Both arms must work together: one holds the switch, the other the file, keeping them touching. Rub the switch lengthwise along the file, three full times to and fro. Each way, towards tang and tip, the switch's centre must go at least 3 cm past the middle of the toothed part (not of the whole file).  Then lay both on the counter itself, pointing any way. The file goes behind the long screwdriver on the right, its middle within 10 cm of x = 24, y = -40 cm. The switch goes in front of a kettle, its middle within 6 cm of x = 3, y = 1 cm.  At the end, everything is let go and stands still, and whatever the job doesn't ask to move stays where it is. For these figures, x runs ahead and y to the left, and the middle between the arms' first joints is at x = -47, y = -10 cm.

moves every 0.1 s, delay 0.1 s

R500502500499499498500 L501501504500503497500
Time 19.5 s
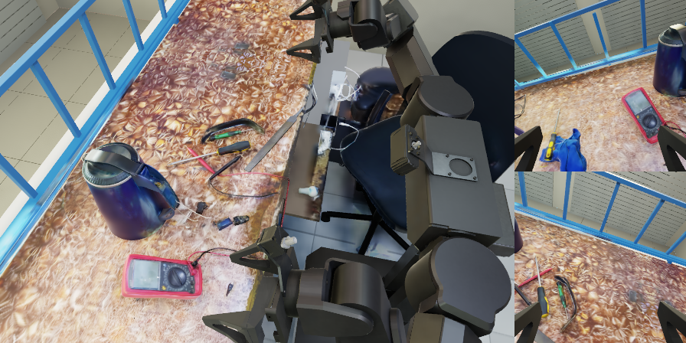C553 R520622444409535521511471595100e604634490 L487619293407531518527530592099e546635217

R500504500499497497500 L502501509499506494500
R500506501498496495493 L503499514499508490493
R502508506496496493493 L503496520500512487493
R502512508496495491490e523500498 L503494527498516487490e486488508
R502514510496495490494 L503497527497516485494e485484510
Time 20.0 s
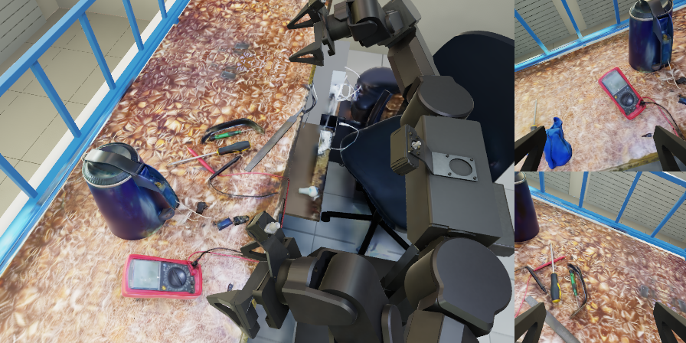C553 R520627441412546510497473596091e607635490 L490624301420552530548526583091e542633220

R502515510497496490490 L499506527493516483491
R501515509497495490494 L498517531490518479494
R501519508498494489490 L497517531488518481491
R501523511498495488494 L497518530487518482494e476475522
R501526509498494487491 L497519529486517483491e481466523
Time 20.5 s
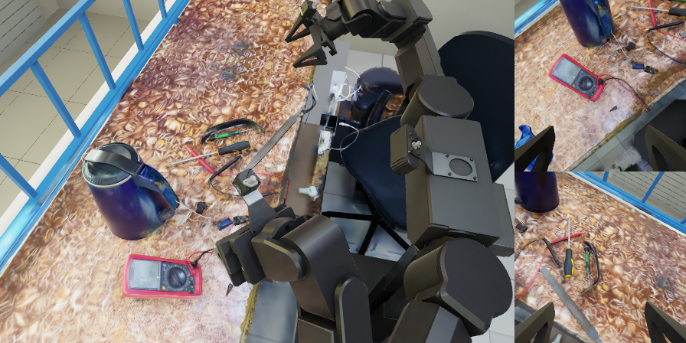C553 R521635442422562497478478595075e614635489 L493629316453578541580518557076e531626227

R501526510498494487494 L495518527485516486495
R502527510498494486490 L496522528483518487492
R502527511499494487494 L496524528482518488495
R502528509500494487491 L495524526481517490491
R503529509501494487494 L495524525480517491494e483455550
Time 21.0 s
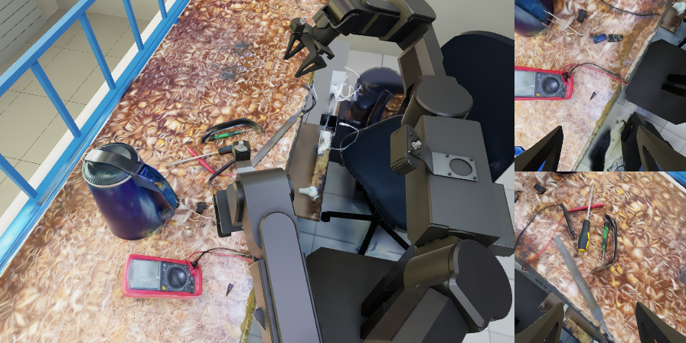C553 R523647443438577486459484590060e616636489 L494639330485595526597510520062e521609243

R502529507501493487491 L496525524479517493491e485456556
R502530507501493487495 L494525523479517496495
R501530505501492488495 L495528525482519496491
R500531502502491487500 L495530525485520498494e482486558
R500532502502491487500 L494534526491523499495e482498548
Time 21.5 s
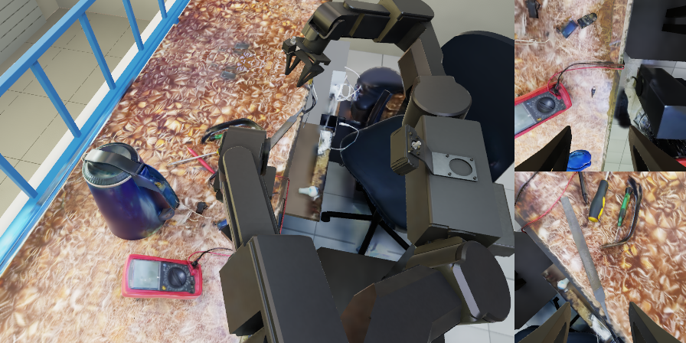C553 R525660446458589483443489581049e614636489 L494651343496600496598503479047e512594269

R500532501502491488500e484496501 L494540526496525499500
R501532503504492488500e484495501 L496543525499525498500
R499525503505491491500 L498542525499526497500e481518535
R497526502504490494500 L500537526500527498500e484516536
R499531503503490494500 L496536522499526500500
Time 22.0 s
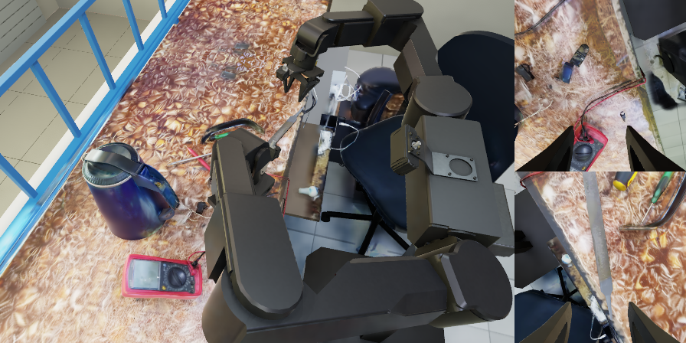C553 R526674446479596484427495568048e606635490 L493670356491599493575502434044e502600287

R501537502501491495500 L499542516499526497500
R500539501499492497500 L501540519501526497500e480542519
R502535501499496498500 L504525522504524497500e486535515
R501530501 L503519518503520498500
R502522500e496497500 L501518514504510498500
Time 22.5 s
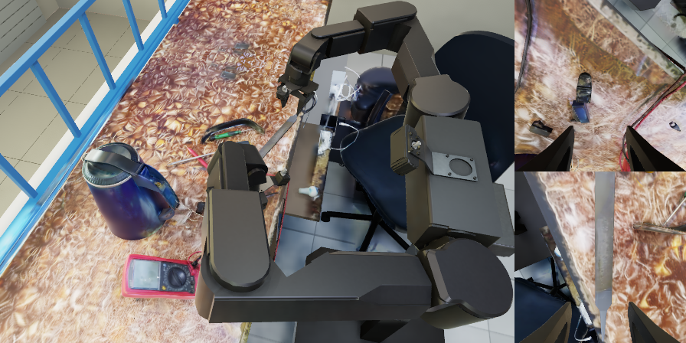C553 R526689447483597484418495558048e603637490 L491689361488599493536498407044e494614298

R503518500e496496500 L505520512503502497500
R500507503 L502509509503500499500
R497500502 L502499509503501499500
R498498502 L501495509503501499500
R498499502 L501495508503500499500
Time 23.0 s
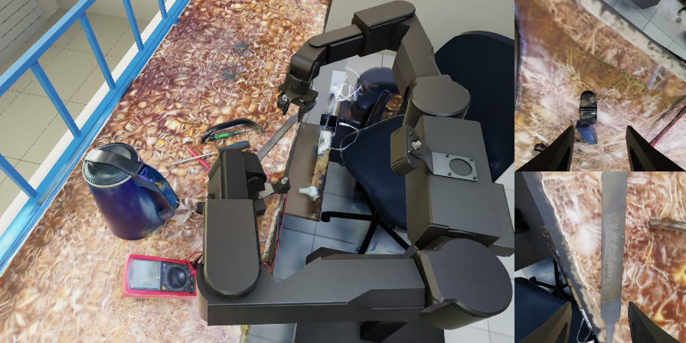C553 R527696447486598483418498557048e602637490 L492696362489599494531498405044e492624299

R498499502 L501496508
R498499502 L502496508
R498499502 L501497505
R499499501 L501499503
L500499502
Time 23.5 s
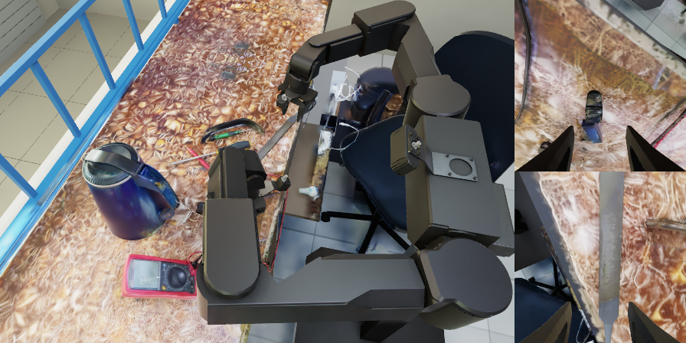C553 R527695447485597483418498558048e602636490 L492695364489599496531499405044e491624299

hold
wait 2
R496504500 L497503501500499500500
R492508501500501500500 L494507501501497499500
R492514499 L494513500
R494519495 L496515499
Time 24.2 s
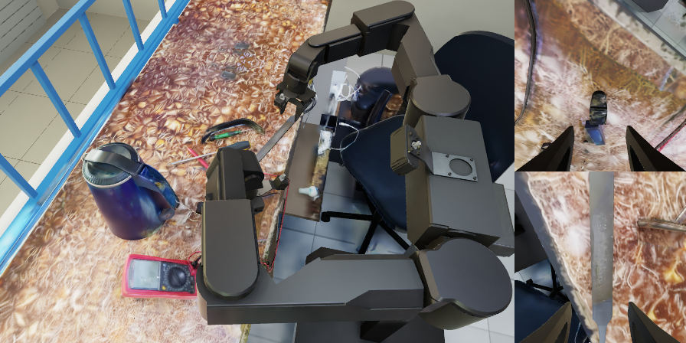C553 R524696448483597484419496559048e601637490 L490697365490599497532500405044e491626299

R498521494499500497500 L498513498
R501520495499500496500 L497510498500499499500e499503500
R501514496 L497505498e500498500
R501512496 L496505496
R502513496 L497508495
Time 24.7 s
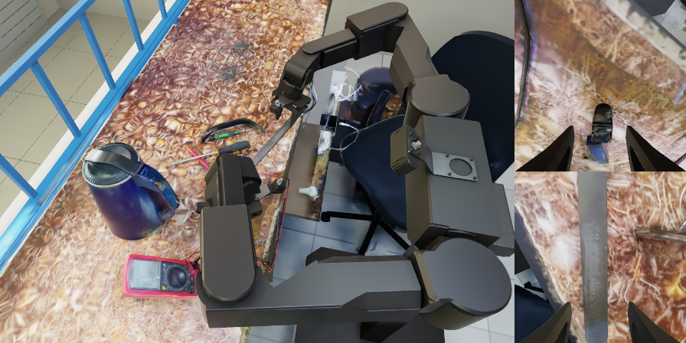C553 R522701447483597484420496559048e597638490 L490702365492600499533501406044e490630299

R503515495 L497509495
R503513496 L499509496
R502512495 L499508496
R502513496 L498508496e500497502
R503512496 L499506497e501495502
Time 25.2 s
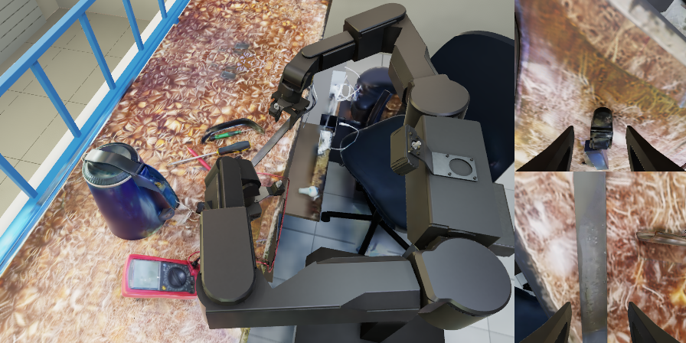C553 R521704447483597484420496560048e596638490 L490704365492600499533501406044e490632299

R504509496 L499503494497500501500
R502506496 L499504493496500501500
R503507496 L499504492496500501500
R503506496 L498506491496500501500
R503506497 L498506490496500501500
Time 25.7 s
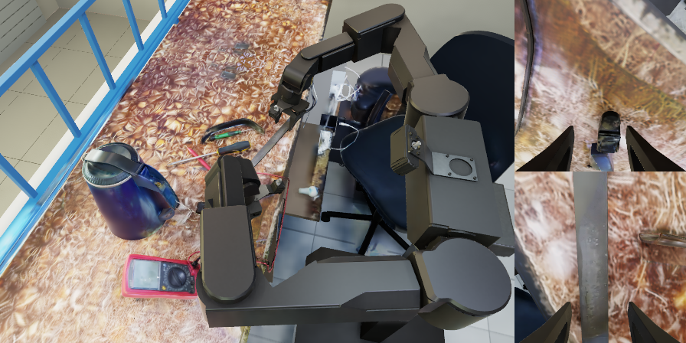C553 R522705447484597484420496559048e595639490 L490704366492600500534503406044e490632300

R502505497 L499504493
R501503498 L499502495
L500501497
L500501498
hold
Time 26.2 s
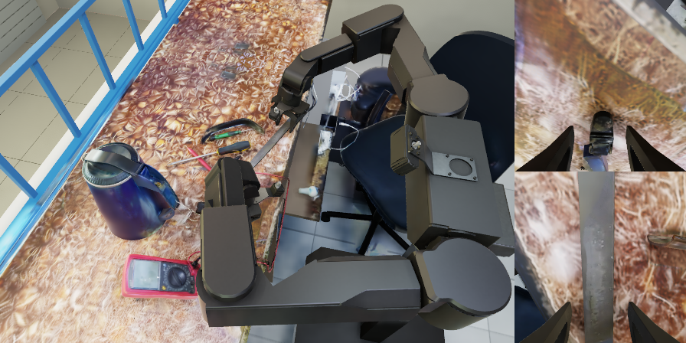C553 R522706446485597484419497559048e595639490 L489705365492600497534500406044e490631300

hold
hold
R501501500500500500460 L501500500500500500460
R501501500500500500460 L501500500500500500460
R500500500500500500466 L501500500500501500471
R500500500500500500476 L501500500500501500482
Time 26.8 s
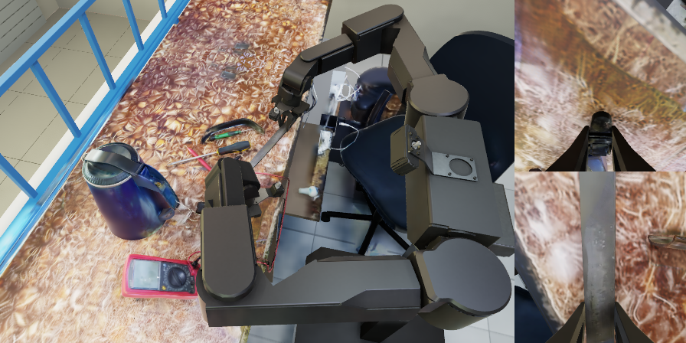C553 R522706446485597483419498559024e595639490 L489705365492600497534500406019e490630300

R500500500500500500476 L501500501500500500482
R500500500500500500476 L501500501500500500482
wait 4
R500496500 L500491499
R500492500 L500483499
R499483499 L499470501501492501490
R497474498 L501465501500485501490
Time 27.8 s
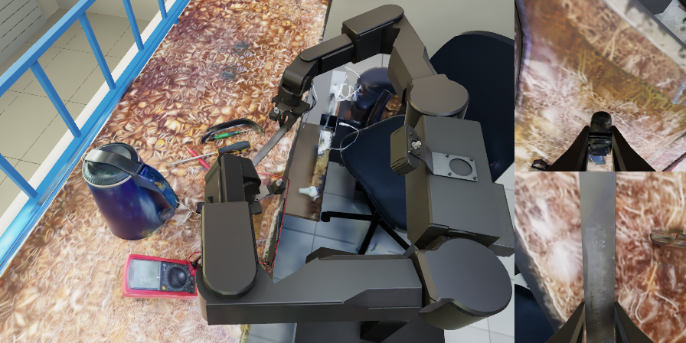C553 R523706446487598483420499559024e595639490 L491701365494600497537500407011e491626300

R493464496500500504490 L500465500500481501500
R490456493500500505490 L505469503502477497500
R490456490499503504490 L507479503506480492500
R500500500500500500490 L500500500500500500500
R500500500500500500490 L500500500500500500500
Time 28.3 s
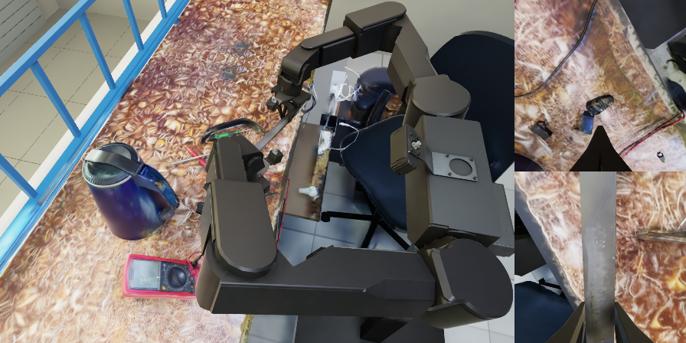C553 R522696445488598484422501562024e595637490 L493686367499600500563501422000e497608300

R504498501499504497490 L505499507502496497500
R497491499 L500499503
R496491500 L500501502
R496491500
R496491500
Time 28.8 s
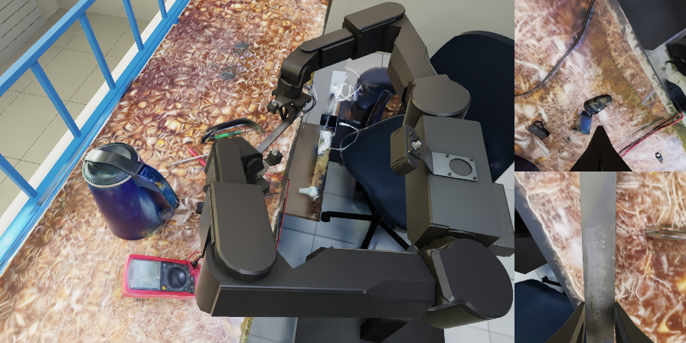C553 R524698445492598484423505564024e595637490 L494686367501600501565500424000e497608299

R496491500 L500501501500505501538
R496491501 L499500501499510502538
R497493501 L500499504499516503534
R499496500 L499501506499521504514
L500500510501523503500
L499498512503523504500
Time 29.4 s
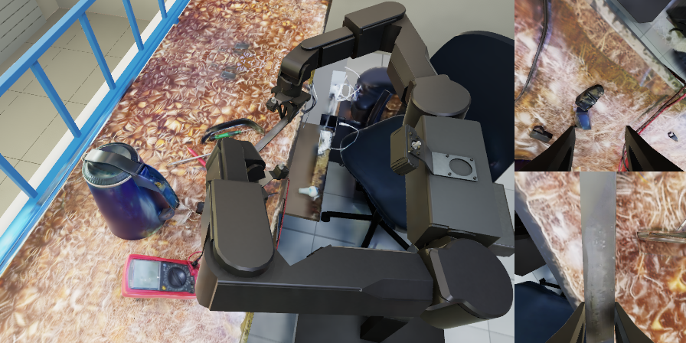C553 R523696445490598484423503564024e595637490 L492689363493599493541496409043e495611301

L500499513504522503500
L501501512504523503500
L503502511505523503500
L504502511505523503500
L509498509504525503500
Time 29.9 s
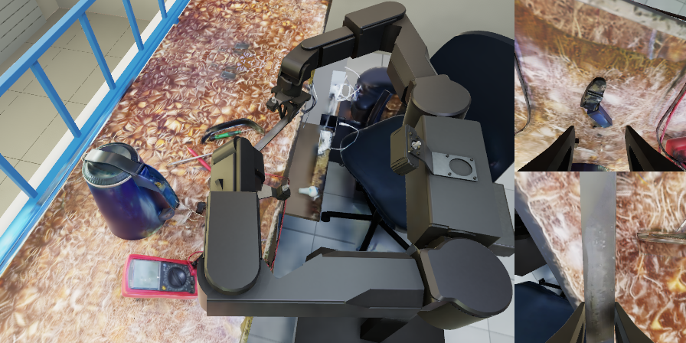C553 R523696445490598484423503563024e595637490 L488694363481598496501496400043e492623301

L512495508505527504500
L515498506505522501500e507476494
L511503497501514501500e510467498
L495503487497505504500
L497503493
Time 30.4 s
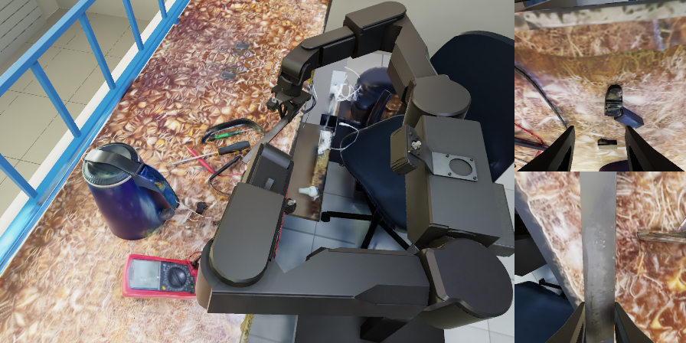C553 R523696445490598484423502564024e595637490 L491694367476597509466501406043e494615300

L499502496
L498501496
L498501496
L498501496
L499501498
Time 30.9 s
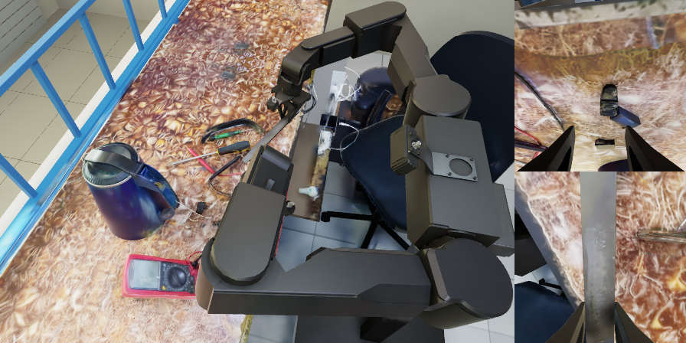C553 R523696445490598484423502564024e595637490 L491695366476597509466500406043e494614300

hold
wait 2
L500504496500498501500
L501507492499496501500
L505514496500497497500e499501502
L502513504502499498500e501495507
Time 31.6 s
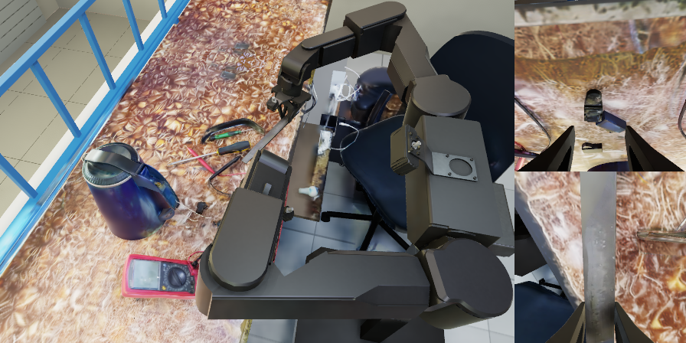C553 R523696445490598484423502564024e595637490 L491698363475597507469499405043e494615299

L493510498
L495509502
L497507504
L497507504e502494510
L498509505e502493512
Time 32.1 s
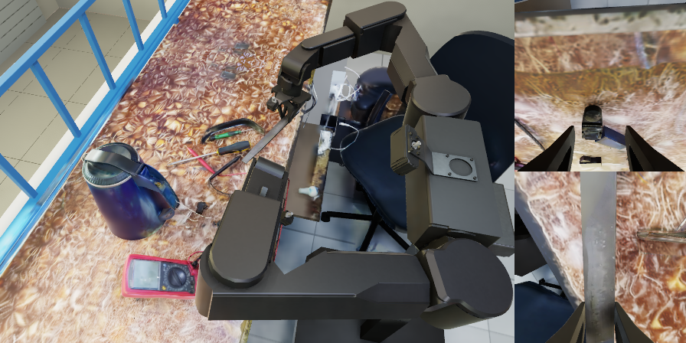C553 R523696445490598484423502564024e595637490 L490702362476597508470500405043e494615300

L496507502
L494500506
L495501505
L496503505
L497503505
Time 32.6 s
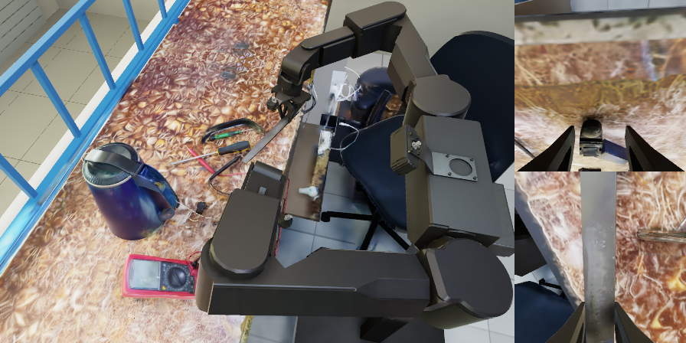C553 R523696445490598484423502564024e595637490 L490705362476597507470499404043e494615302

L497501505
L498500505
L498500505
L499500505
L498500505
L499501504
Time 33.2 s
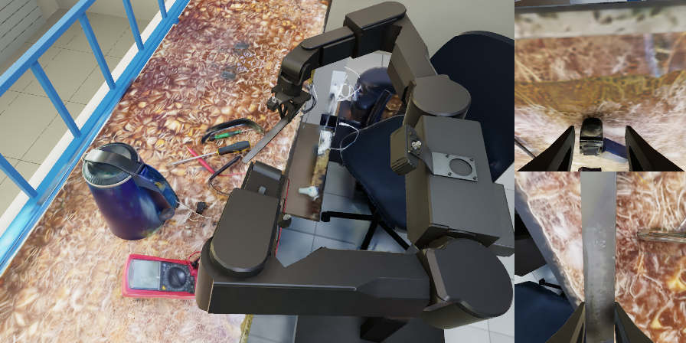C553 R523696445490598484423502564024e595637490 L489705363476597507471499404043e494615302

L499500502
hold
hold
hold
L500501500500499500460
L501501500500499500460
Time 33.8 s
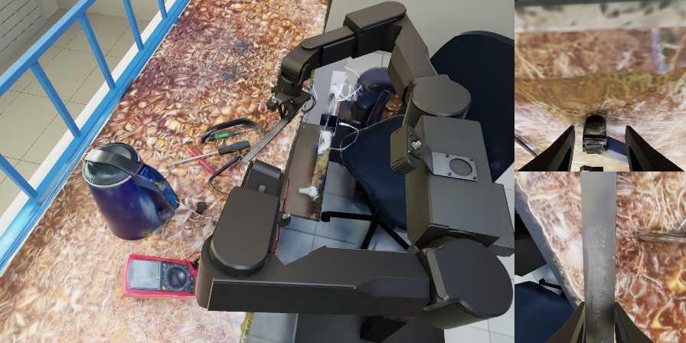C553 R523696445490598484423502564024e595637490 L488705363475597507471499404035e494615303

L502501501500500500472
L502500501501500500483
L502500501501500500483
L502500501500500499482
L502500501
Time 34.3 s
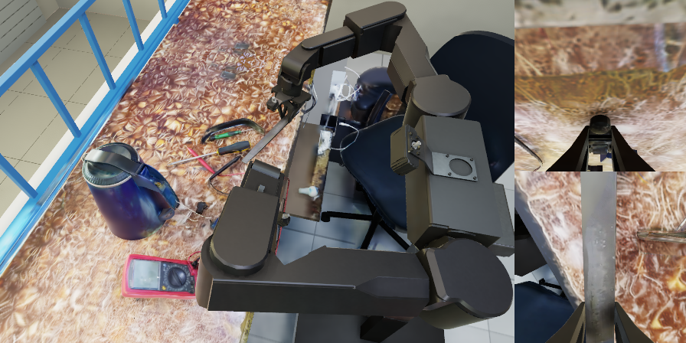C553 R523696445490598484423502564024e595637490 L488706363474596507471499404018e494615303

hold
hold
hold
R500497500 L502491501
R499494500 L502482501
R499489498 L501472501501493501490
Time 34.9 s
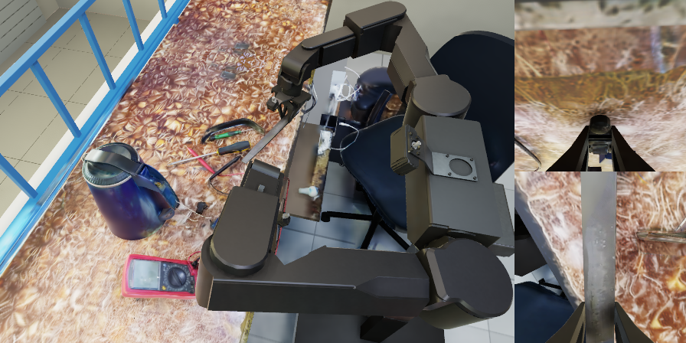C553 R523696445490598484423502564024e595637490 L489705363476597505472498404018e494614303

R498485497 L500464504502486502490
R497481495 L495459514505479504490e514466508
R496480492 L492457515505473505490e523450518
R495481489499501500490e492488498 L485464508500474504490
R494482486498503499490e489486497 L489478500499474496490
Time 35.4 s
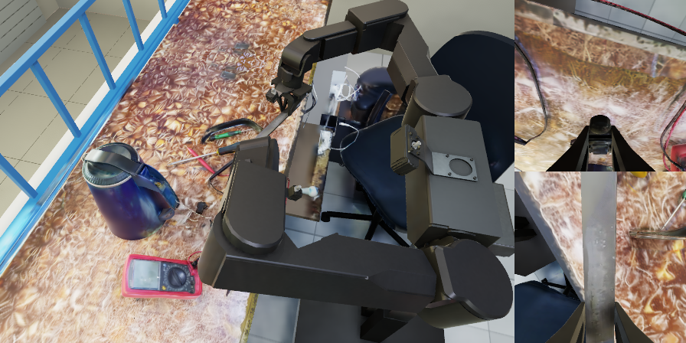C553 R522687444489598484425503566024e596635490 L495691365480598500505501400018e499603306

R494486485499504497490 L490485501501475492490
R496491484498505495490 L492484503502477489490
R496491483497506496490 L492483506505477489490e502496493
R495489483498506497490 L492486507506476490490e498501488
R496489483498506497490e487484496 L495489509509476488490
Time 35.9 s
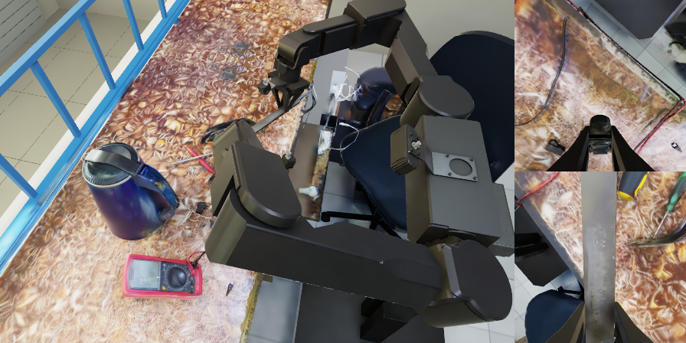C553 R520679439490598481436509576024e593631489 L499684369505600501544498410018e504595309

R494489481497505498490e486482495 L494492507510476488490
R495490484499506497490 L495494506510476489490
R496495483498506496490 L497495507511477489490e490516469
R496495482498505496490 L502497507512478490490e487523463
R495494482497506497490 L510495514516479488490
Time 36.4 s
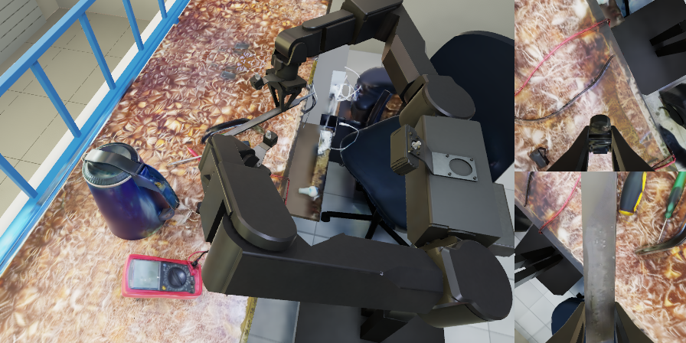C553 R517673433491597477449515585024e588625487 L498682376521594526578500438018e502598302

R495494482497506498490e487482493 L516487521517482490490
R495494483497506498490e488480493 L513485523518482494490
R496495486499506497490 L513488521519482494490e493524472
R496499485498506497490 L516491520519482494490e491528475
R497499484498506498490 L517489522520482494490
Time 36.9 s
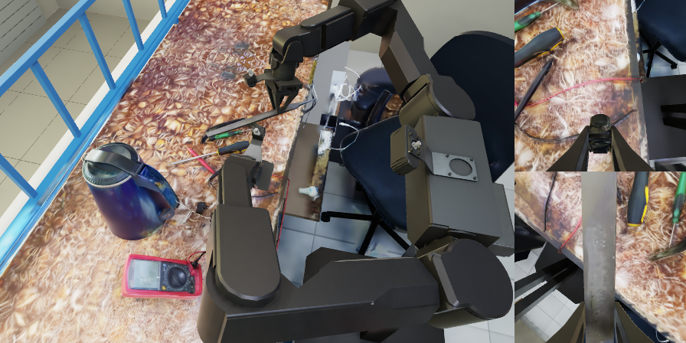C553 R515669427489595472463522590024e584620485 L500682388515578561597501474018e497609291

R497499484498506498490 L517488522519483497490
R497498485497506498490 L515487526522489498490
R496497485497506499490 L517490529525495498490
R495496486497506500490 L510490533527498499490
R496497486497506499490 L511489536528502500490
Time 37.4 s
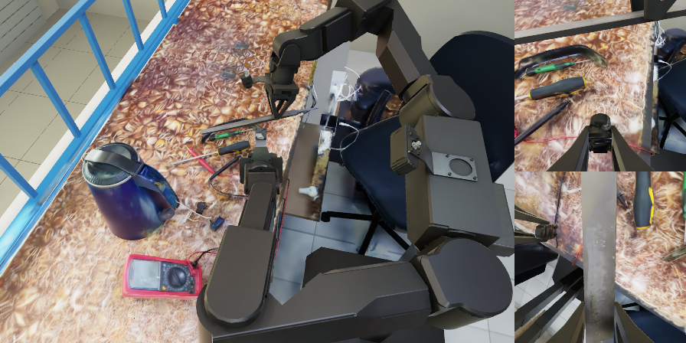C553 R513669422487594468480529594024e581618484 L503681401500547588600500500018e492625289

R496499485499503499490 L503487531525500500490e493545512
R497500484500500500490 L492487525521498500490e496539509
R498501484e484507498 L488479521513498501490
R498503487e486511499 L489476519504498501490
R499508490 L492474513503499502490
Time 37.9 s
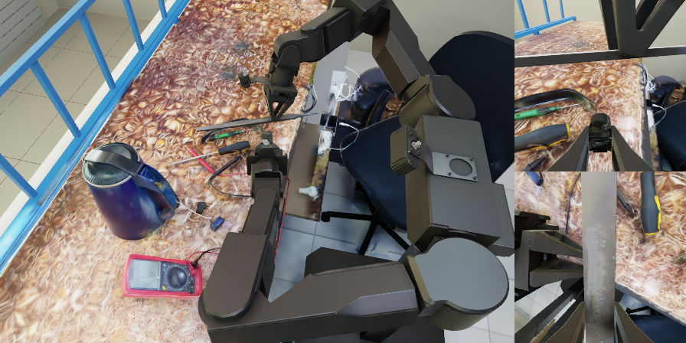C553 R511666417483593467485531594024e577618483 L507681413502518598600498498018e489643296

R501509493500498497490 L492478507503499503490
R500505495 L491484502502498503490
R500505495 L492484502503498502490
R500505496 L493484502503499502490
R500505495 L494485502502499502490
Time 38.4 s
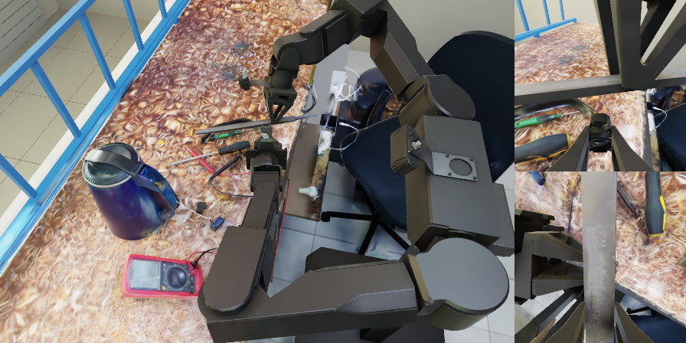C553 R511667416484593467485531594024e576619483 L507678415502517599600498498018e489642298

R500504497 L493488501
R500502499 L496492501
L497497500
L498498500
L498498500
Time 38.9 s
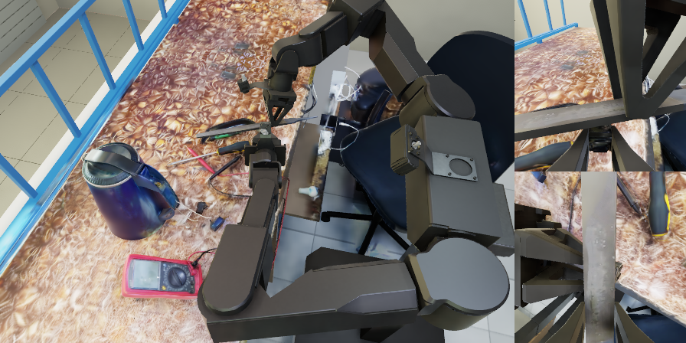C553 R511668415485593467485531594024e575620483 L506675415501515599600500499018e489640297

L499498500
L499498500
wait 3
Le501486505
Le502472511
R501503500 L500503500499501503490e502472512
R503506500 L503506500
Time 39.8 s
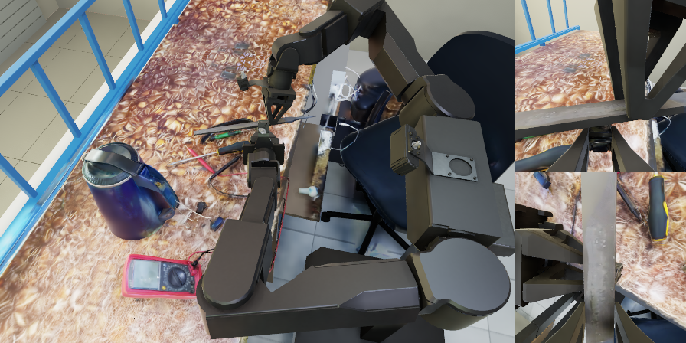C553 R510666415483593466484531594024e575620483 L504673415500514599600500500018e490636298

R503506500 L503506500
R503506500 L502506500
R503506500 L503504500
R502504500
R501502500
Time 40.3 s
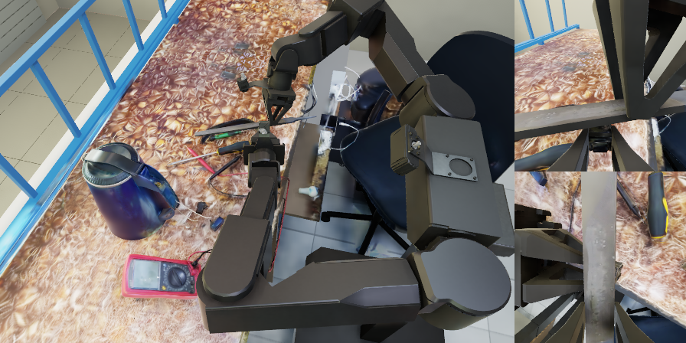C553 R510667415484593467485531594024e575620483 L505674416501515599600500499018e490634300

hold
hold
hold
hold
L500501499
L500503498
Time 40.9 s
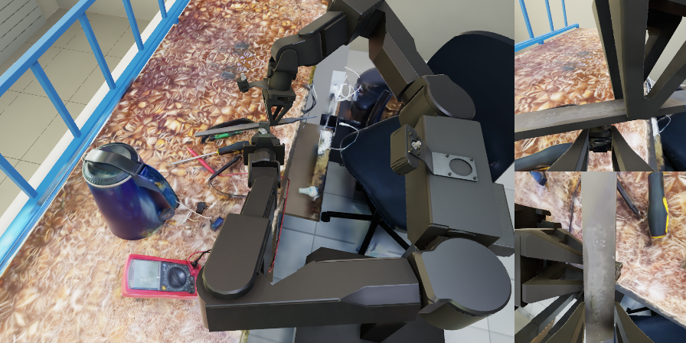C553 R510668415485593467485531594024e575620483 L505674416501515599600500499018e490633300

L494503497
L488503496
Re497509502 L472502495
R500499500500500499490e496510502 L458502493
R500499498499499498490 L439499490500495502490
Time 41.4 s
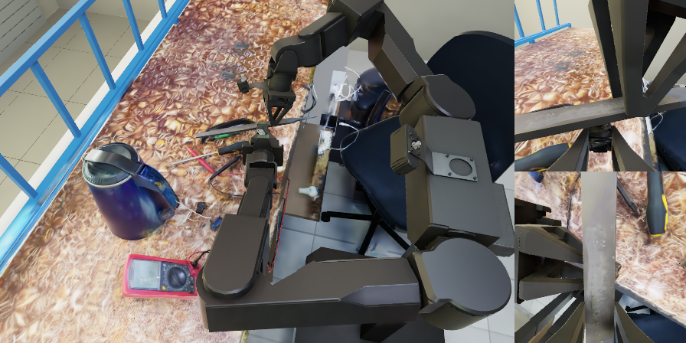C553 R511669415485593467485531594024e574621483 L505675416508515599600498493018e490633300

R500497499500498497490 L426497488500492503490
R499497499 L425496489500491503490
R498497501500500497490 L435498489500493502490
R498497502 L452501491499495501490
R496497502500500498490 L463502492499495501490
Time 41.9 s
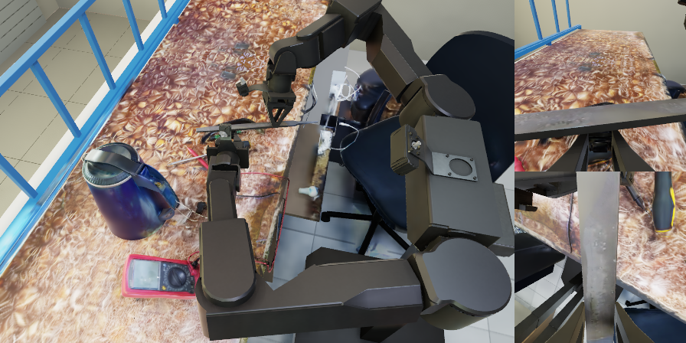C553 R512669414491594467484531594024e573622483 L482673413505514599600499495018e490631297

R497496502 L477503493499496500490
R495495503 L487504495
R496495503 L493505495
R496495503 L493505496
R496495503 L493504496
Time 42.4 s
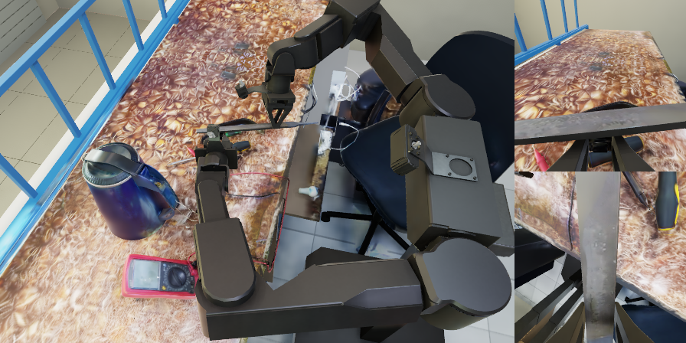C553 R512669414493594467483531593024e572621482 L476673412502515599600501497018e490631297

R496496502 L494505496
R498497501 L496505496
R498497500 L498504497
R499496500 L500502499
R499497500
